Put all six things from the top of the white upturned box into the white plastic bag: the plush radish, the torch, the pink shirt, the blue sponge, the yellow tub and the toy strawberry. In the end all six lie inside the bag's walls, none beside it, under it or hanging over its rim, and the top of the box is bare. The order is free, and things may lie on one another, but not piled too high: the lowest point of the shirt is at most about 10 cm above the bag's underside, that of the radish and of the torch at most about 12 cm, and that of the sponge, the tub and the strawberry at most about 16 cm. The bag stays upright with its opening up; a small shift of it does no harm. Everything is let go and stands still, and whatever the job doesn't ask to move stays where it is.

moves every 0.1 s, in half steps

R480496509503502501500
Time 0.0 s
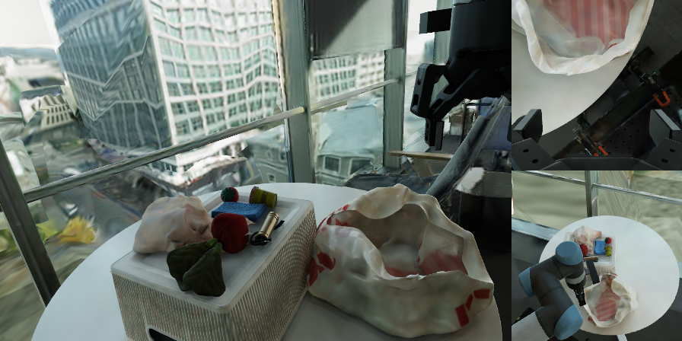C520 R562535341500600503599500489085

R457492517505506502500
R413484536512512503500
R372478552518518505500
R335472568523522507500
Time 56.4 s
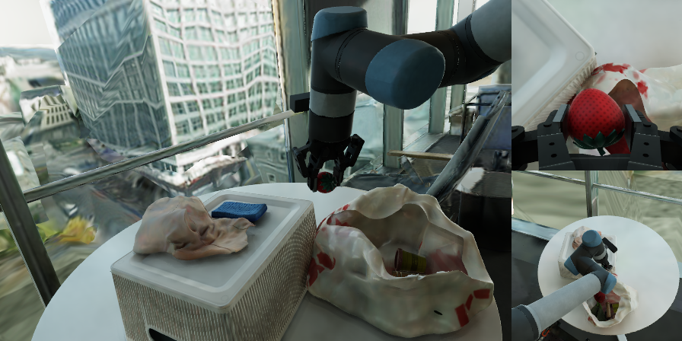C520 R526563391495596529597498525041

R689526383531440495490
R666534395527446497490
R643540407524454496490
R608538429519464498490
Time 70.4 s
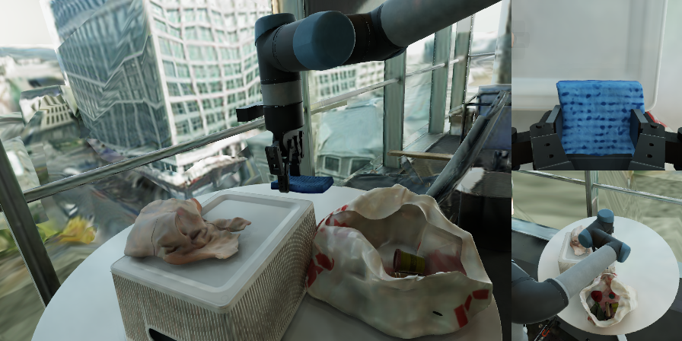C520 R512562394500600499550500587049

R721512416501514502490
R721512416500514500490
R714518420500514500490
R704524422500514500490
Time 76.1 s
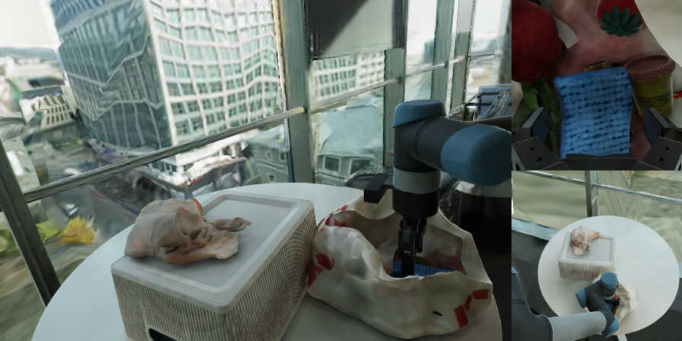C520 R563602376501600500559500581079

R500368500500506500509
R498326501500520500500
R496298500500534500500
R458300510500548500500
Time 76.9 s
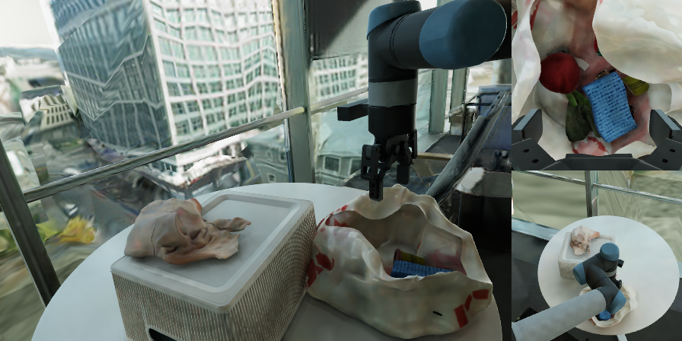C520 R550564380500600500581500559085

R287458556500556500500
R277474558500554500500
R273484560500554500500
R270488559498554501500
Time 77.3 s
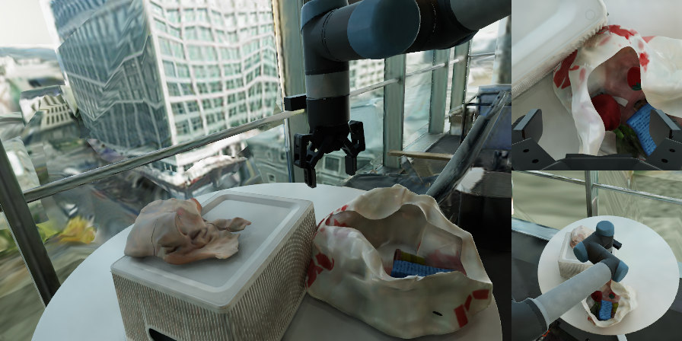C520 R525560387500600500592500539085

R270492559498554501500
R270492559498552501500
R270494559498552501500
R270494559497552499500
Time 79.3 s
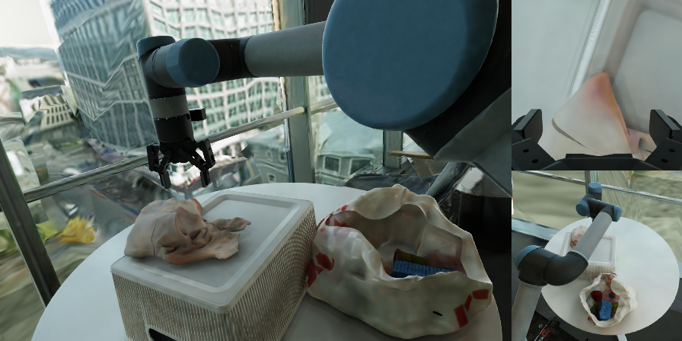C520 R452563407500600499598500480085

hold
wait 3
R498506496500510500500
R497514493500518500500
R496534491500520500500
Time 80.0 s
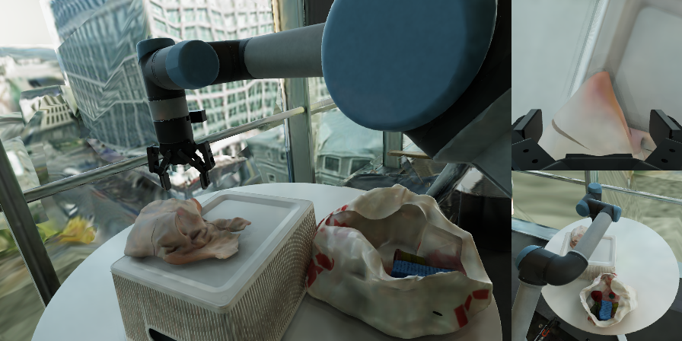C520 R451564407500600499597499477085

R494550492500518500500
R497562493500512500500
R498570495502508499500
R498564496
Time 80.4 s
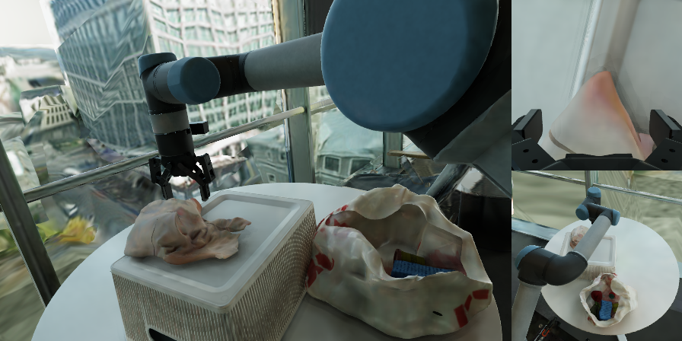C520 R451571406500600499596499471085

R499556498
R500540500
R500526500
R500516500
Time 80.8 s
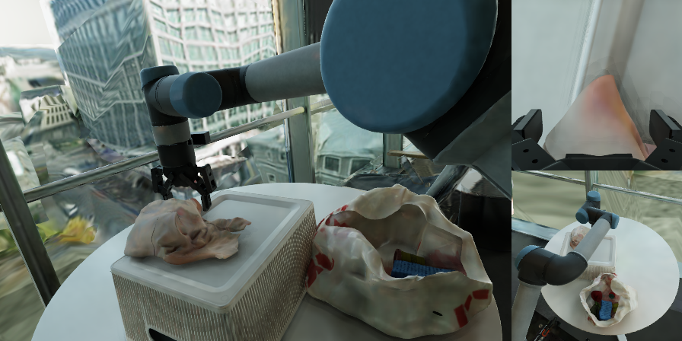C520 R451576406501600500595499470085

R500510500
R502506499
hold
hold
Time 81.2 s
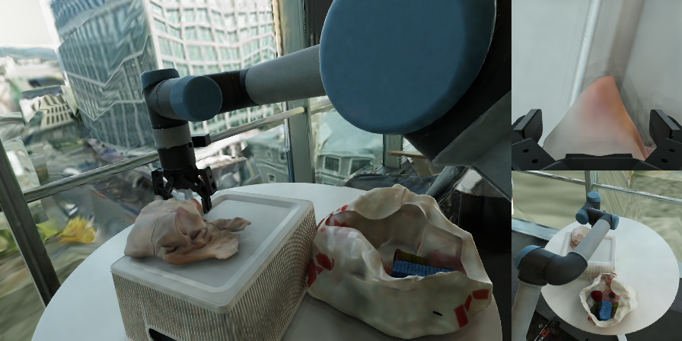C520 R451577406501600500595499470085

hold
hold
hold
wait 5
R498496501501500502460
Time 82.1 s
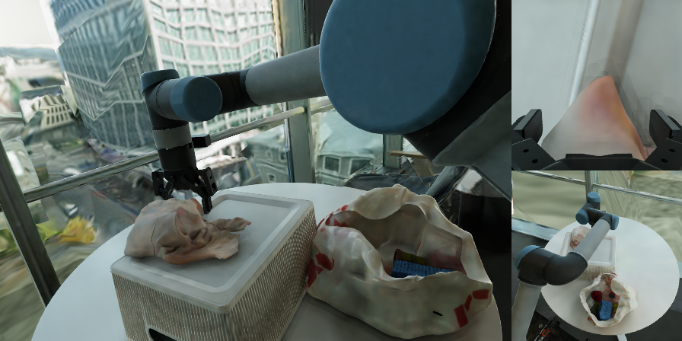C520 R451578406501600500595499470085

R498496501501500502460
R498496501501500502460
hold
R500500500500500500460
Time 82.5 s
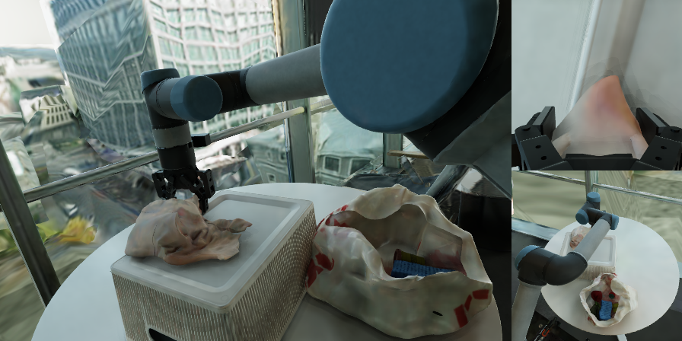C520 R451577406500600500595500470064

R500500500500500500460
R500502500500500500460
R500502500500500500460
R500502500500500500460
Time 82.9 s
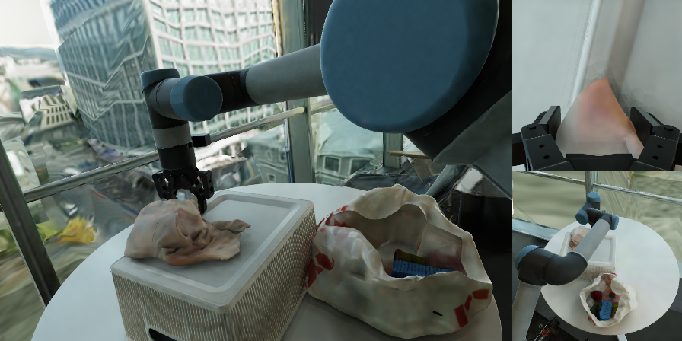C520 R451577406500600500595500470054

R500500500500500500460
R502502499500500500460
R502502499498500501460
R502502499498500501460
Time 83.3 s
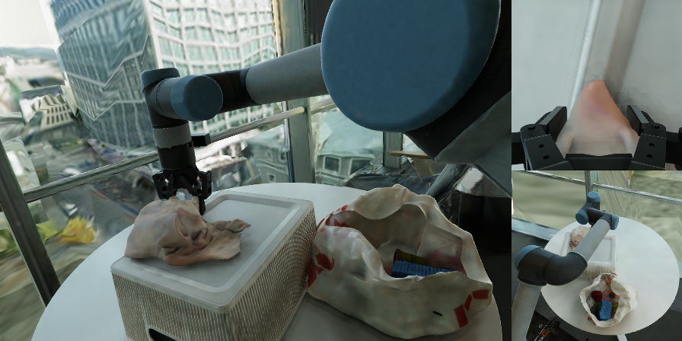C520 R451577406500600500595500470048

R500502500500500500460
R500502500500500500460
R501500502500500500460
R501500502500500500473
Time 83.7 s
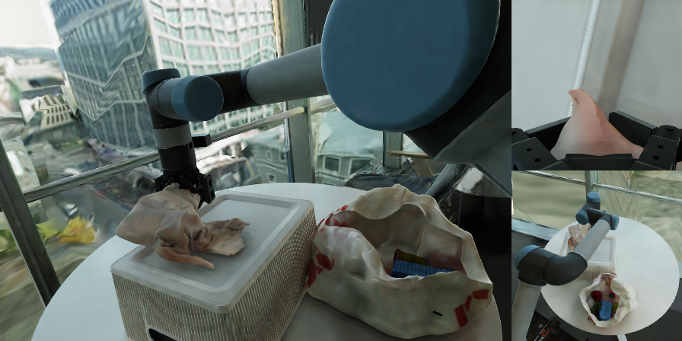C520 R451577406500600500595500470024

R501500502500500500476
R500500500500500500477
R500500500500500500477
hold
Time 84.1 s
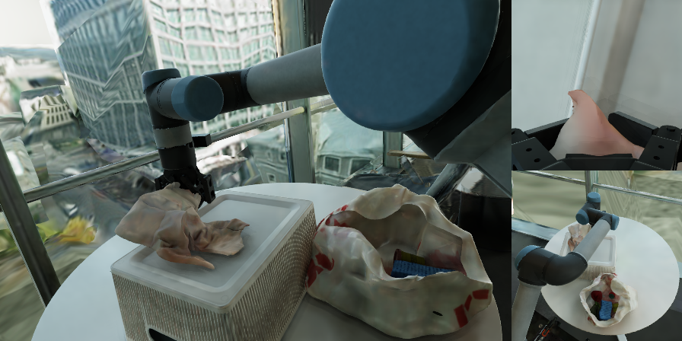C520 R451577406500600500595500470023

hold
hold
hold
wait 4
R501480497
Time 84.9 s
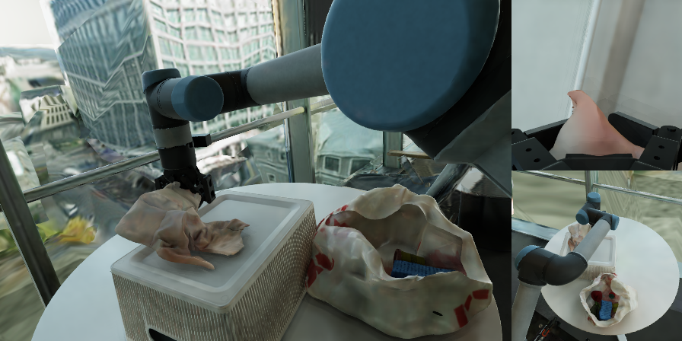C520 R451577406500600500595500470022

R503462492
R505436487
R507414482
R511398475
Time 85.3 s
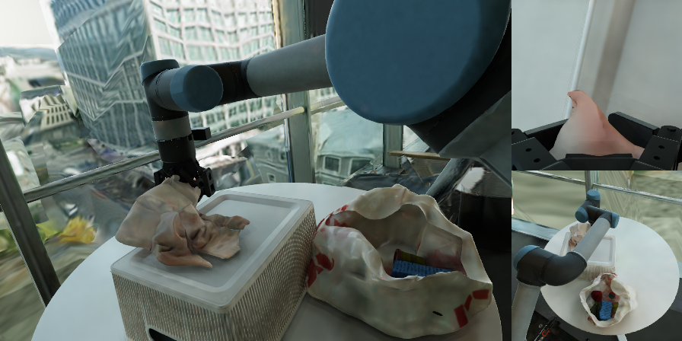C520 R452572405500600499595499470022

R514390472500498500490
R520380465500488500490
R526372460500478500490
R534366452501470502490
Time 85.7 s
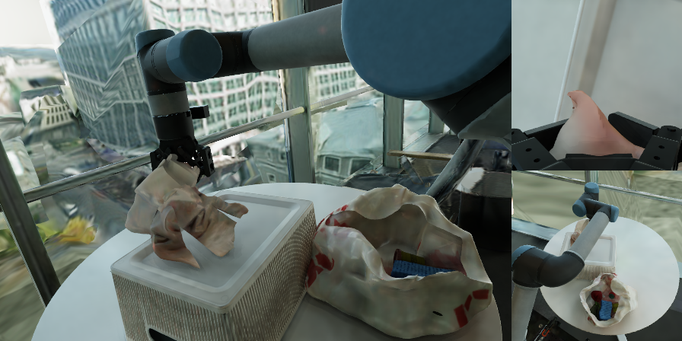C520 R454559401501600499596499474022

R540362447503464501490
R540368447503464501490
R541378449501466502490
R534402457500472500490
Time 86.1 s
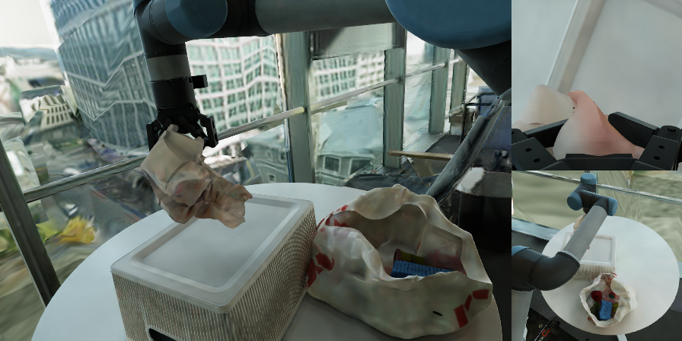C520 R458545396500600500599500486022

R529422466500478500490
R518448477500486500490
R511466484500490500490
R505480491
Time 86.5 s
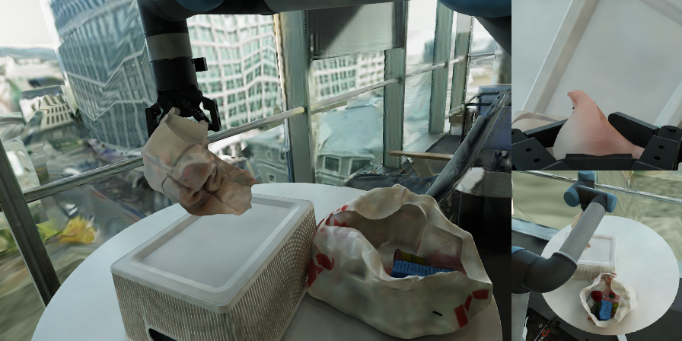C520 R462537392501600499600499495022

R502486495
R501490497
R499490498
R499492498
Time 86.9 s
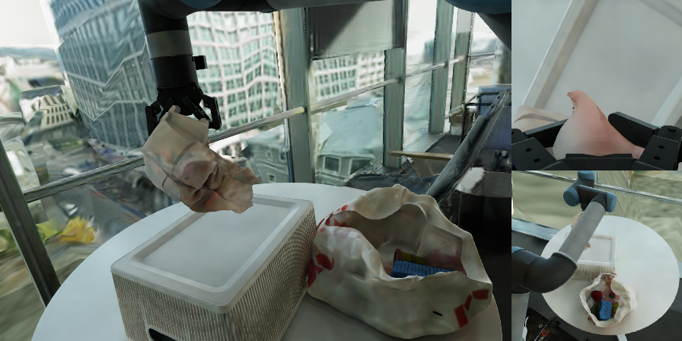C520 R462536392501600499600499496022

R499494498
hold
hold
hold
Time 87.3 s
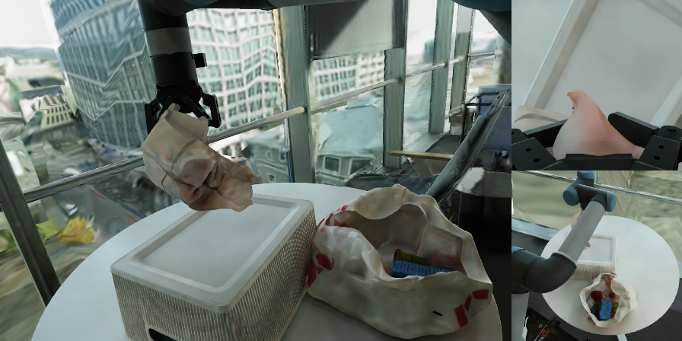C520 R462535392500600499600500496022

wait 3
R512502497500492500490
R525502493500482500490
R553500486500460500490
R578498479500442500490
R599498472500426500490
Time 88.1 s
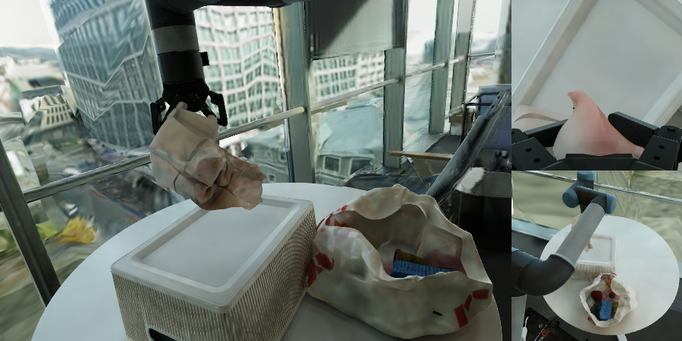C520 R467535390500600500599500510022

R615498467500414500490
R622498464500408500490
R628498464500404500490
R630498463500404500490
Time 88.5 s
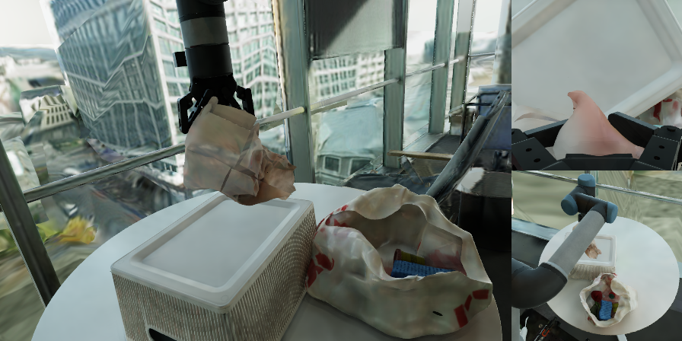C520 R481534386500600500589500546022

R630498463500404500490
R630498463500402500490
R629500461500402500490
R629500461500402500490
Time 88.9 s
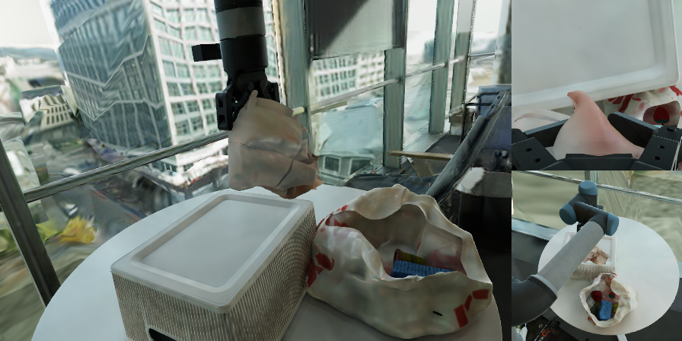C520 R496533381500600500563500577022

R629500461499402498490
R631500460499402498490
R631500460499402498490
R629500461500402500490
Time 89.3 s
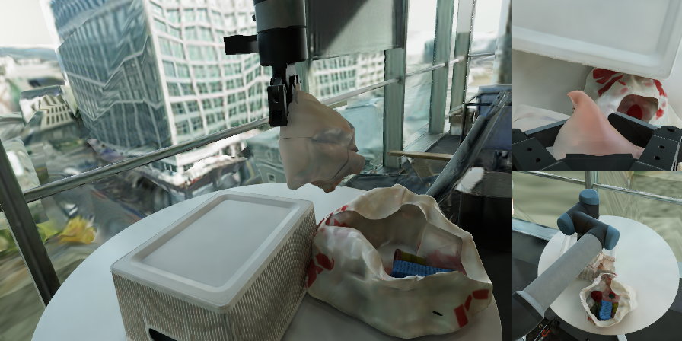C520 R511532377500600500527500596022

R629500461500404500490
R629502461500404500490
R629504461500404500490
R627510462497402499490
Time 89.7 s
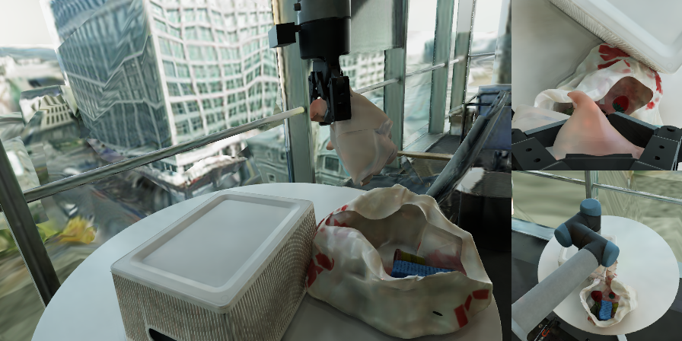C520 R526532372500600500487500599021

R627516462497402499490
R624522463497404499490
R621526462498406501490
R607528466500416500490
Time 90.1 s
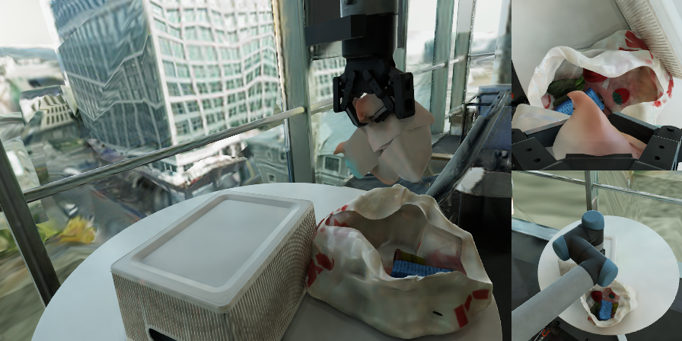C520 R541534368500600500449500586021

R594528470500426500490
R573524477500442500490
R556522482500456500490
R538516488500472500490
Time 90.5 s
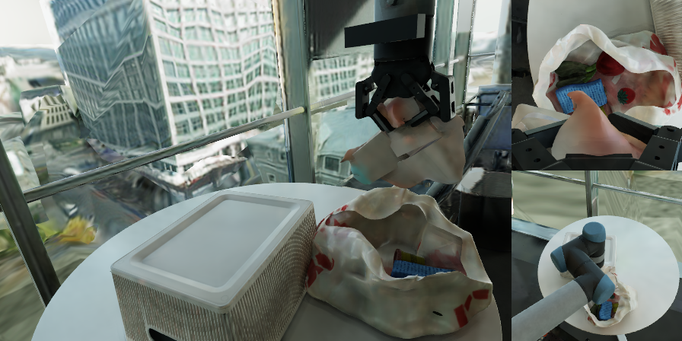C520 R550536365500600500428500570021

R524512494497484499490
R514508496497492499490
R508506499
R505506498
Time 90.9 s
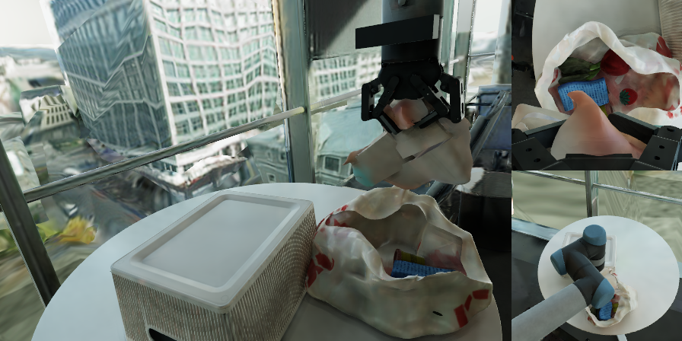C520 R552537364500600500425500566021

R504506498
R502506499
R502504499
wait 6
R501514497500488500490
R504530494501478502490
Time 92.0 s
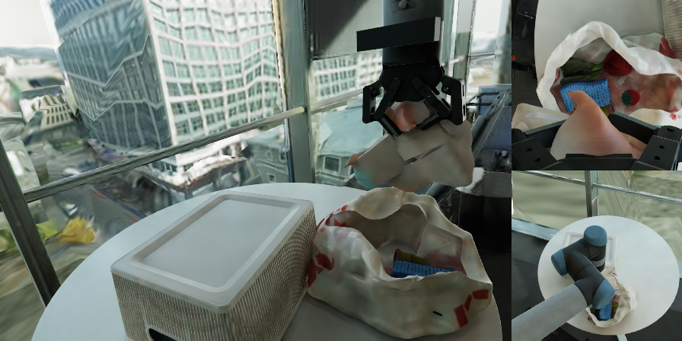C520 R553538364500600499424501565021

R507556490501458502490
R510578489503440501490
R509598490503448501490
R508610492503458501490
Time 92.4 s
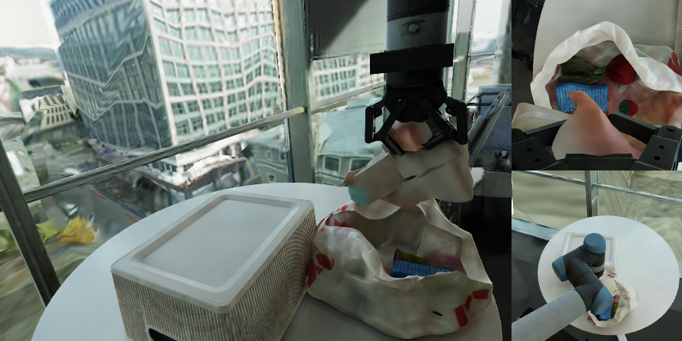C520 R554545363500600499414501551021

R505620498502474499490
R503626501500486500490
R502626504500492500490
R500624504
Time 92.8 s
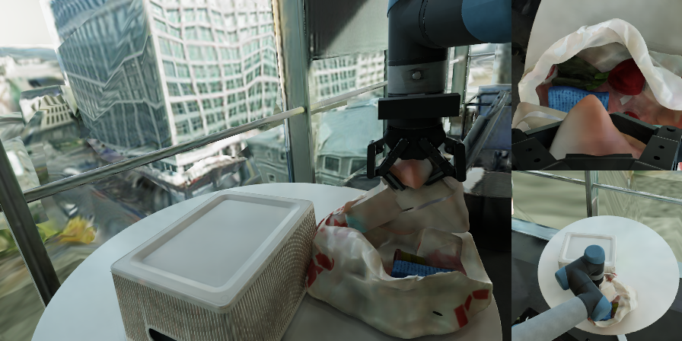C520 R554561362500600499409501541021

R500612504
R500600504
R500590504
R500584504
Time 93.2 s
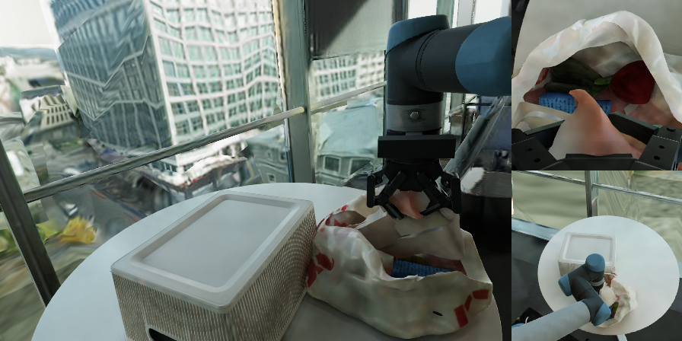C520 R554574363500600499409501541021

R499580503
R497580503
R497572503
R497564503
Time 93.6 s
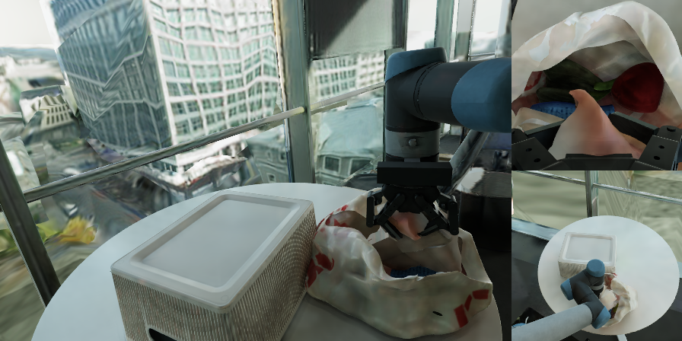C520 R554584363500600499409501541021

R499544503
R498528501
R498514501
R498506501
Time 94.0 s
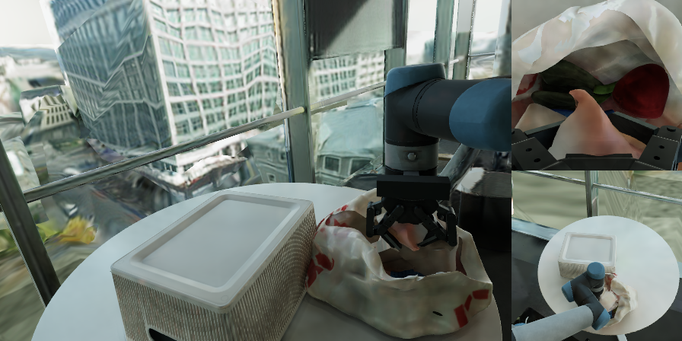C520 R554588363500600499409501541021

hold
hold
hold
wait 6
R501512502
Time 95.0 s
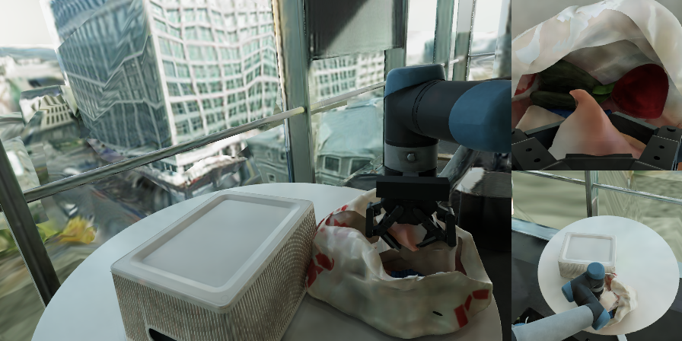C520 R554588364500600499409500541021

R503524503
R504538505
R506546504
R506546504
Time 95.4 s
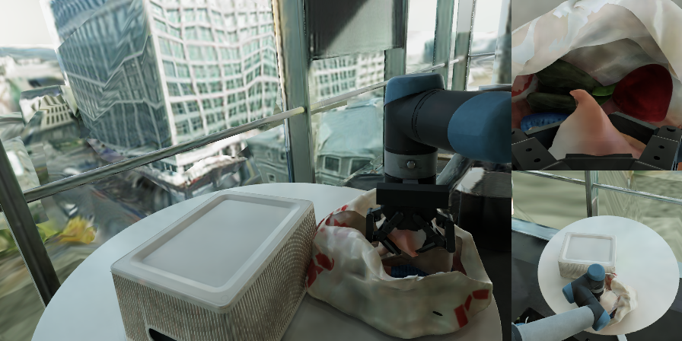C520 R554592364500600499409500541021

R506544504
R506532504
R505522502
R503512503
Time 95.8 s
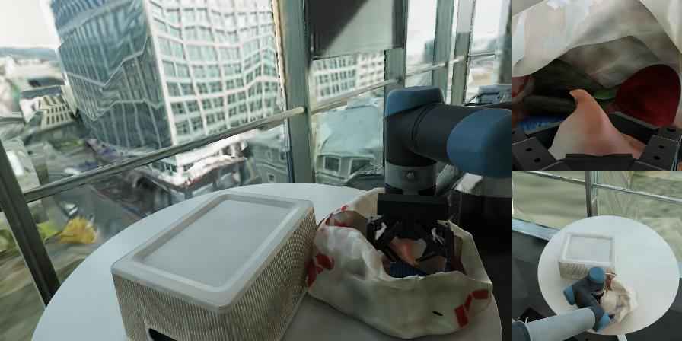C520 R555596364500600500409500540021

R503506501
R503504501
hold
R503502501500502500540
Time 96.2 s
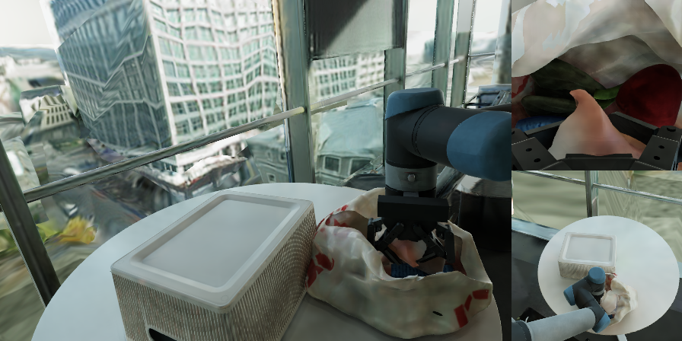C520 R555596364500600499409500541021

R503500501500502500540
R500500500500500500540
R500500500500500500540
R500500500500500500540
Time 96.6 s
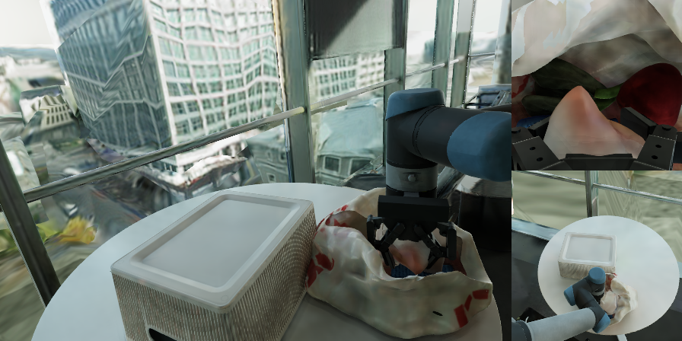C520 R555597364500600499409500541044

R500500500500500500536
R500500500500500500521
R500500500500500500519
R500500500500500500513
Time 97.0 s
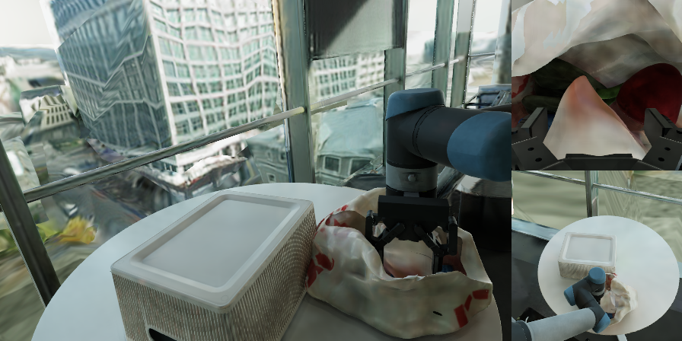C520 R555597364500600499409500541078

hold
hold
hold
hold
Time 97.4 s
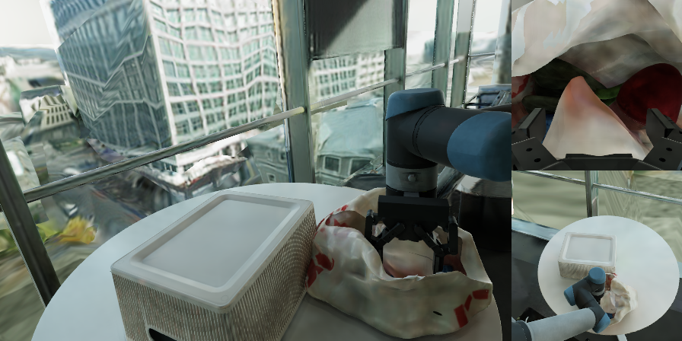C520 R555597364500600499409500541080

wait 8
R500480500
R500460500
R500420500
R499386503
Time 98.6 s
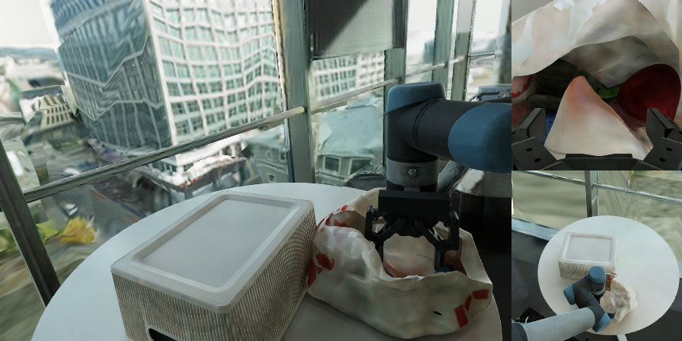C520 R555593364500600499409501541080

R500358504
R500340504
R503328512
R505320517
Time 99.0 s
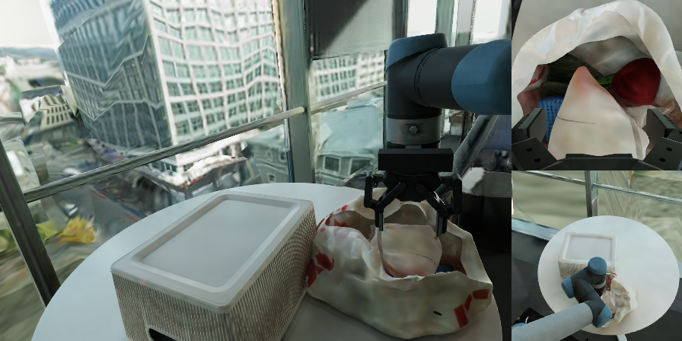C520 R555576365500600499409501541080

R510318528
R517316538
R518332540
R518348540
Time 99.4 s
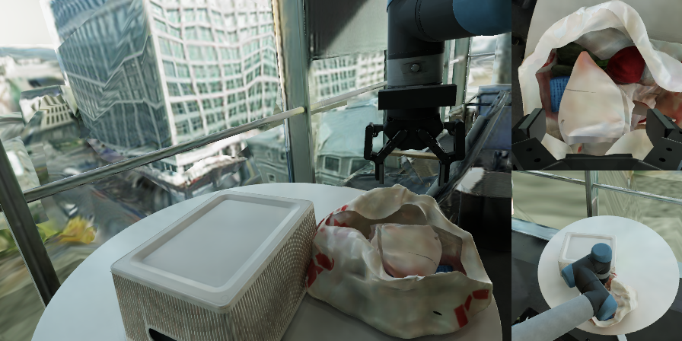C520 R557555369500600499409501541080

R514380533
R511406526
R508436518
R505458511
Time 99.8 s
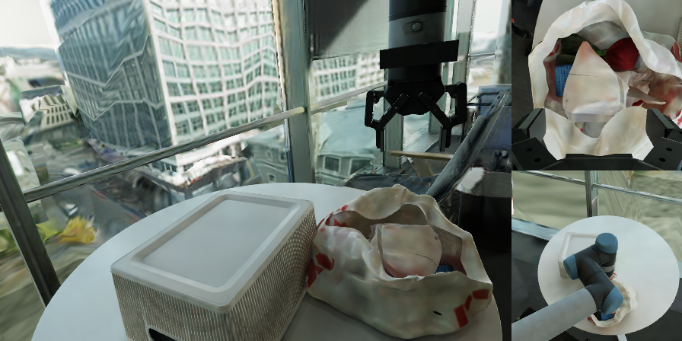C520 R558544372500600499409501541080

R503476507
R502486504
R501490502
R501492502
